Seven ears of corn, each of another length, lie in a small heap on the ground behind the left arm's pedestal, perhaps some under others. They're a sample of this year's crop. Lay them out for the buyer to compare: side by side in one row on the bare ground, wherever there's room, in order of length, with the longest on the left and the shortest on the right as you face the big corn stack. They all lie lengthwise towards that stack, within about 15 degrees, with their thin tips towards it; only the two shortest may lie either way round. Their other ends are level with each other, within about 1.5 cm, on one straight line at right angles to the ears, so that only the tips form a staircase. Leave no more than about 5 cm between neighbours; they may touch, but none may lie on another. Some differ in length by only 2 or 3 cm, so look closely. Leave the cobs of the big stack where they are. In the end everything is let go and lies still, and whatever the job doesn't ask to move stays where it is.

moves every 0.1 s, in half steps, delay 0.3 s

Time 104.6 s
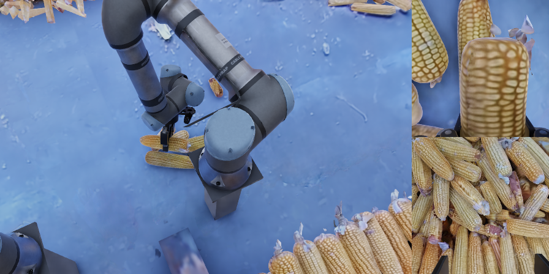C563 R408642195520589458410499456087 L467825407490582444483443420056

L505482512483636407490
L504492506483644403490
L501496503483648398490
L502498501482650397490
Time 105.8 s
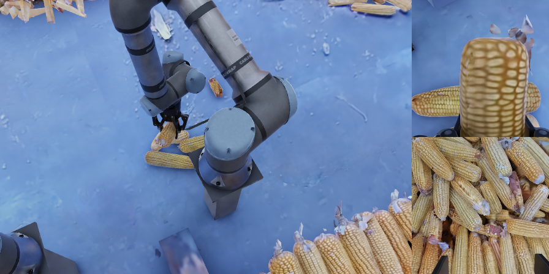C563 R408642195520589458410499456087 L469816413490582444402503522056

hold
hold
L500502504500502500490
L503506517502508496490
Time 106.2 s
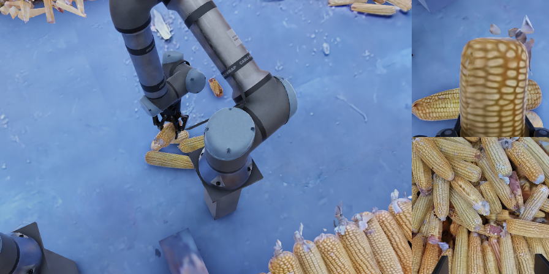C563 R408642195520589458410499456087 L469816413490582444404506526056

L506512538504518493490
L514520567505530485490
L522528596508544479490
L534536621509558473490
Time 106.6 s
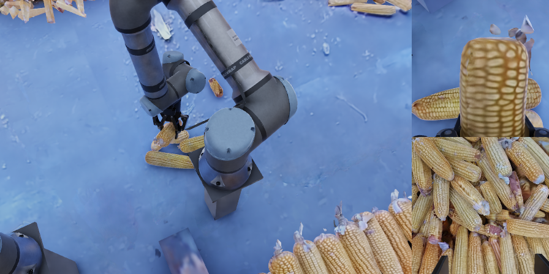C563 R408642195520589458410499456087 L469816413490583445404507528056

L547542648511572468490
L564546672513584464490
L584546691513594460490
L606546706514604458490
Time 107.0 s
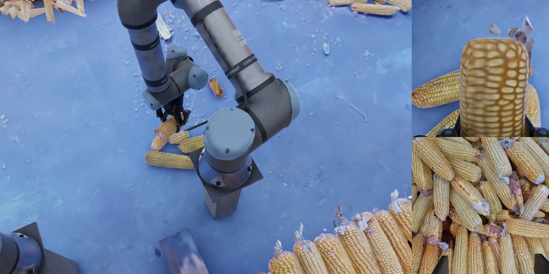C563 R408642195520589458410499456087 L471818424488585449411513543056

L630544716515612456490
L654542721515620456490
L626530669511594465490
L645528667510598467490
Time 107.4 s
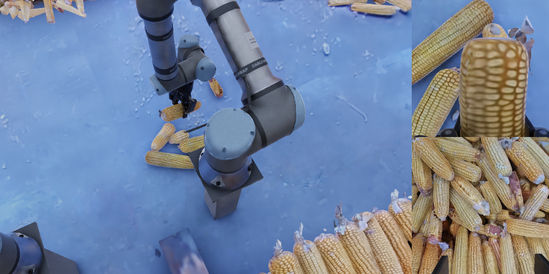C563 R408642195520589458410499456087 L480824446484590460436522574056

L665524664510602467490
L696522672511612465490
L664516634509590473490
L682512632510596471490
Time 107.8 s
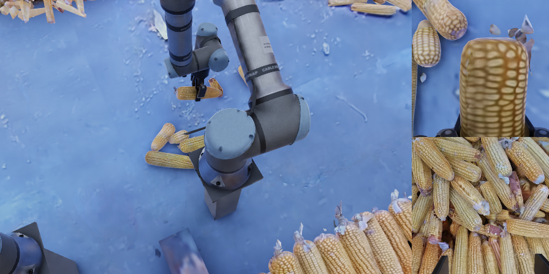C563 R408642195520589458410499456087 L498828472485595473483524596056

L697508624510598471490
L722506625511606472490
L679504595509584478490
L687502586509584478490
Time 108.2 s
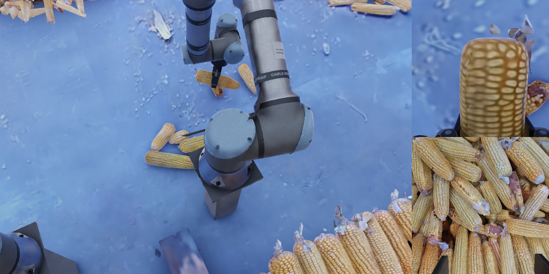C563 R408642195520589458410499456087 L519830489488598483526519594056

L691498574508582479490
L699496567510584480490
L696494559510582480490
L680494546509574482490
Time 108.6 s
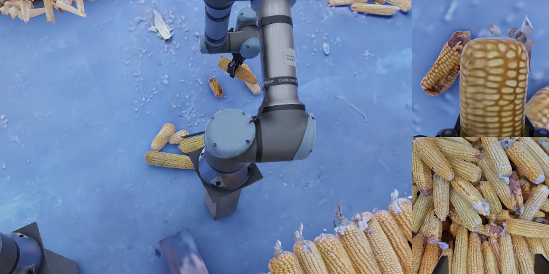C563 R408642195520589458410499456087 L540830501492599490558512580056

L650494534507562486490
L612496522505546489490
L574498512503528495490
L544500506502516496490
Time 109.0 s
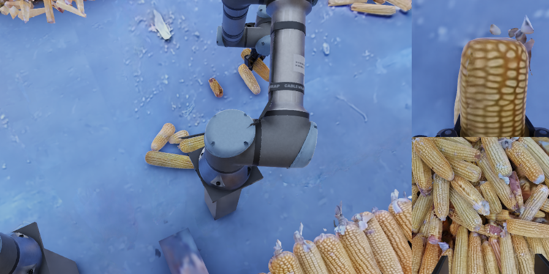C563 R408642195520589458410499456087 L565829509499600497584503554056

L523502503501508498490
L511504501
L505504498
L503504499
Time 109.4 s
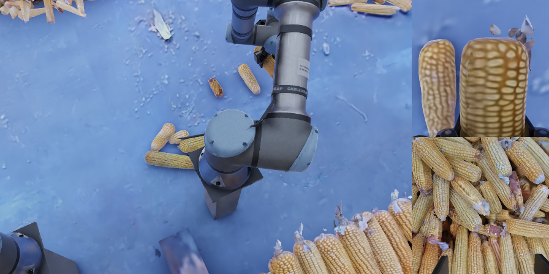C563 R408642195520589458410499456087 L574828510501600498590500543056

hold
hold
hold
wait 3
L500508500
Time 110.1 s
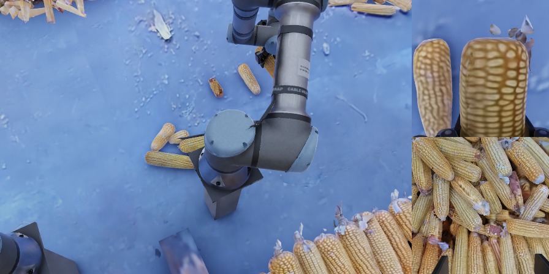C563 R408642195520589458410499456087 L574829510502600498590499543056

L502518501
L502528501500498500490
L504534502
L502538501
L502540501
L502542501
L502542501
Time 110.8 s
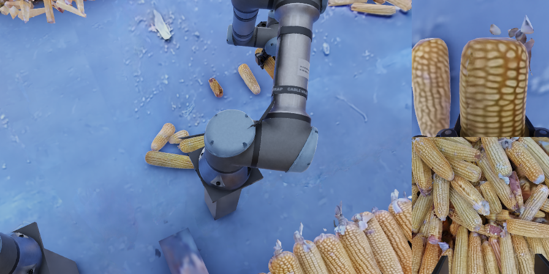C563 R408642195520589458410499456087 L574831510502600498590499543056

L502542501
L500542500
L500540500
L500540500
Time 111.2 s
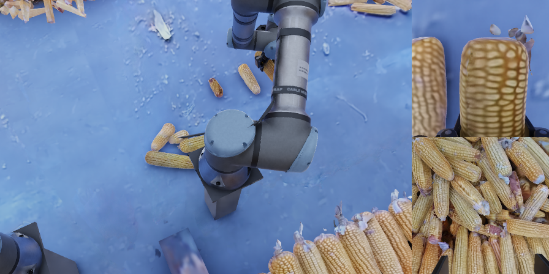C563 R408642195520589458410499456087 L575836511502600498590499544056

L500540500
L500542500
L500538500
L500536500
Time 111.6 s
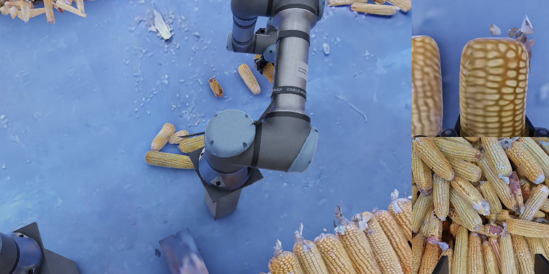C563 R408642195520589458410499456087 L575841511502600498590499544056

L500528500
L500522500
L500514500500498500514
L500510500500498500514
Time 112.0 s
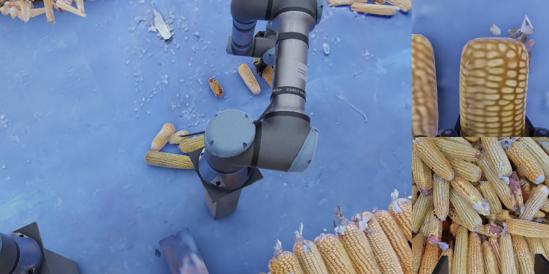C563 R408642195520589458410499456087 L575846511502600498590499544056

L499486502500498500514
L499464502500500500514
L499422502500500500514
L499386502
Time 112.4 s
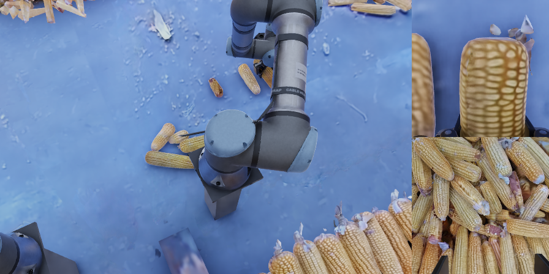C563 R408642195520589458410499456087 L575848511502600498590499544056

L472370493500516500509
L447364485500532500509
L447396485500532500509
L457428488500526500509
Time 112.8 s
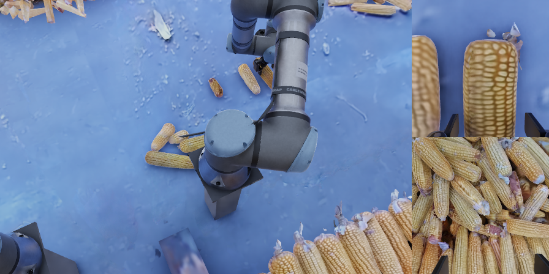C563 R408642195520589458410499456087 L575841511502600498590499544070

L473458491500516500500
L485478495500508500500
L492488498
L496494500
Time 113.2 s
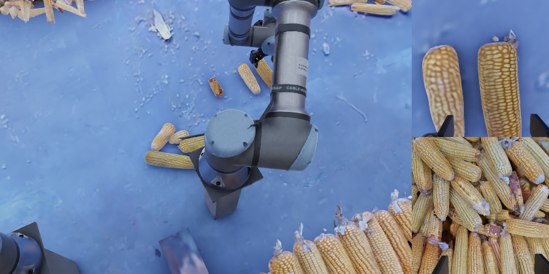C563 R408642195520589458410499456087 L570828509502600498594499533079

hold
hold
hold
hold
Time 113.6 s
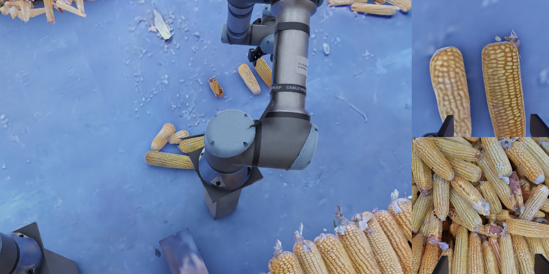C563 R408642195520589458410499456087 L568826509502600498595499530079

hold
hold
hold
L501504498
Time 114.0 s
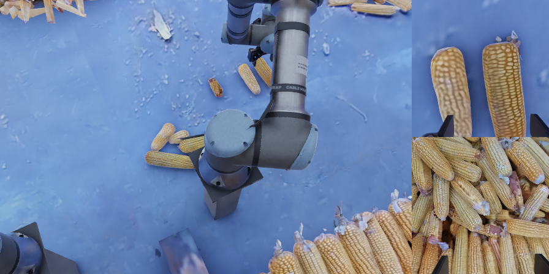C563 R408642195520589458410499456087 L568825509501600498595499531079

hold
hold
hold
hold
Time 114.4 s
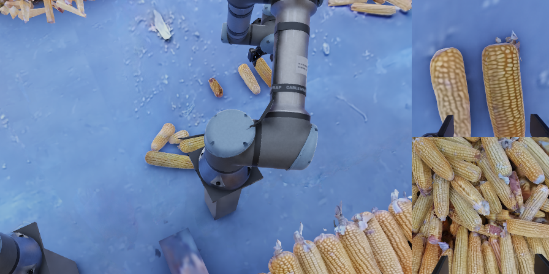C563 R408642195520589458410499456087 L568826509501600498595499531079

hold
L487500498
L454506493500494500500
L404516482499486502500
L341526466499476502500
L282534444496466503500
L231540412496458503500
L280532423496464503500
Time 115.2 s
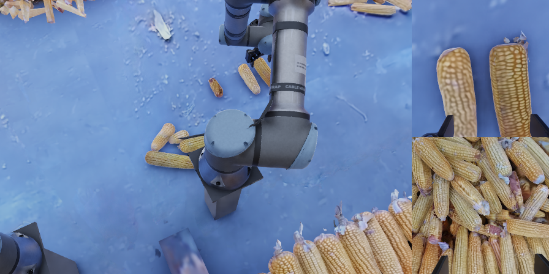C563 R408642195520589458410499456087 L563827508501600498594499533079

L257532391496460503500
L243528356495454502500
L295522377496462500500
L278518339496454500500
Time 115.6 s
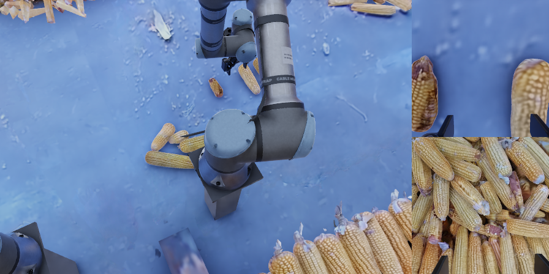C563 R408642195520589458410499456087 L533831499501600497588501548079

L341512375496466500500
L323506335496456500500
L318500294496450500500
L354498326496458500500
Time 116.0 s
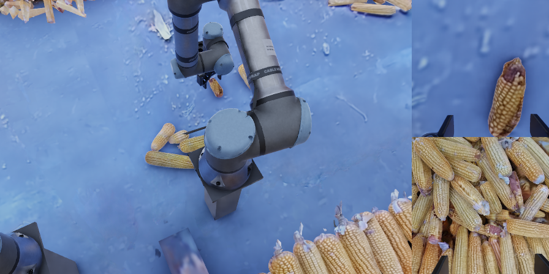C563 R408642195520589458410499456087 L509834485501600495579502561079

L355488292496450500500
L372476272494446499500
L404478315496456500500
L416468296495452497500
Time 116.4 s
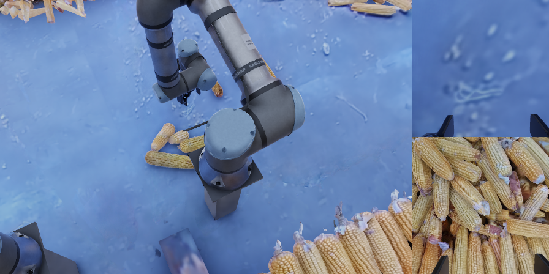C563 R408642195520589458410499456087 L488834465502600494567503574079

L436458290495450497500
L450448281495446497500
L467440286495446497500
L485436305496448496500
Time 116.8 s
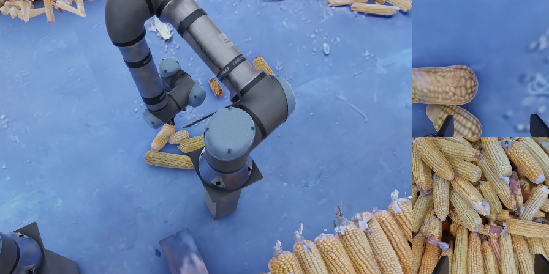C563 R408642195520589458410499456087 L473831438504600492549505587079

L497438334497454496500
L506446369497462496500
L508458408498472499500
L507472441498482499500
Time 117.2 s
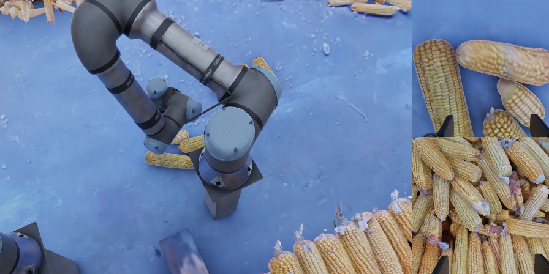C563 R408642195520589458410499456087 L469825415507599491531506595079

L505482467498490499500
L502490483
L502496492
L500496496
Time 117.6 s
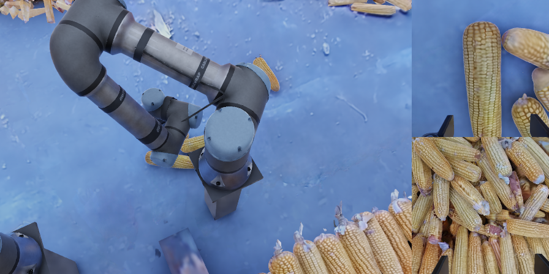C563 R408642195520589458410499456087 L470820403509599491519507598079

hold
hold
hold
hold
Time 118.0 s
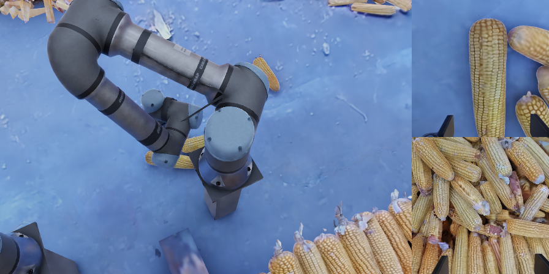C563 R408642195520589458410499456087 L470819401510599491518507598079

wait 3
L498514499504498502500
L496524498504498504500
L495536497506498505500
L495544497507498508500
L495548497509498509500
L495548497509498509500
L496548498509498509500
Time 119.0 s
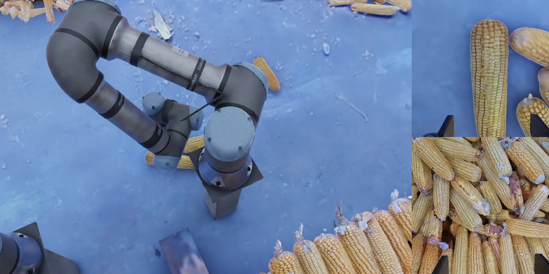C563 R408642195520589458410499456087 L470822400508599493516506598079

L496548498511498510500
L498550499509498509500
L498550499509500509500
L500550500505500507500
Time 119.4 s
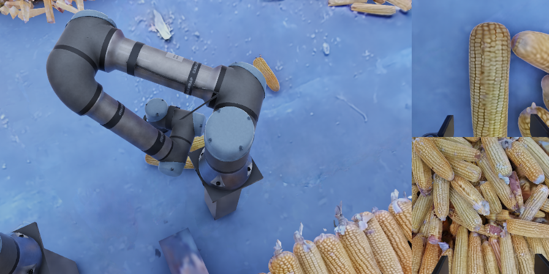C563 R408642195520589458410499456087 L469827400505600496516503599079

L500550500504500504500
L500550500
L500550500
L500550500
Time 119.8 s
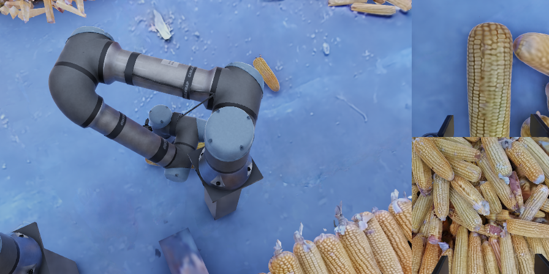C563 R408642195520589458410499456087 L469833400501600500515500599079

L499550502
L499550502
L499550502
L502546501
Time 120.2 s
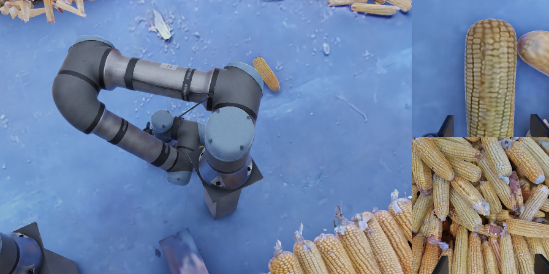C563 R408642195520589458410499456087 L469838400500600500515500599079

L502540501
L502534501
L502528501
L502518501
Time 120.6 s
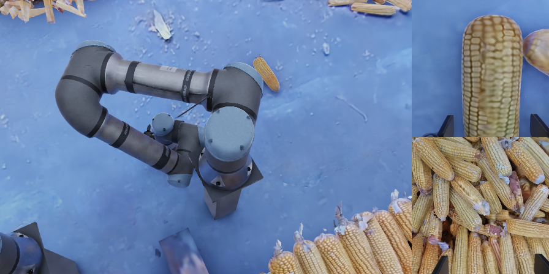C563 R408642195520589458410499456087 L469844400500600500515500599079

L502512501
L502504501500500500460
L502500501500500500460
L502496501500500500460
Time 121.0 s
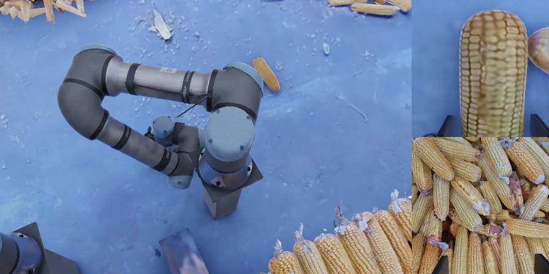C563 R408642195520589458410499456087 L469847400500600500515500599079

L502496501
L502480501500500500460
L502464501500500500460
L499424502500500500460
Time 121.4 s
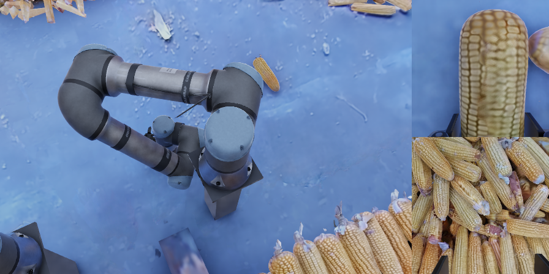C563 R408642195520589458410499456087 L469847400500600500515500599058

L499386502498500499460
L500356500491500491490
L503338499482500482490
L505328498483500480490
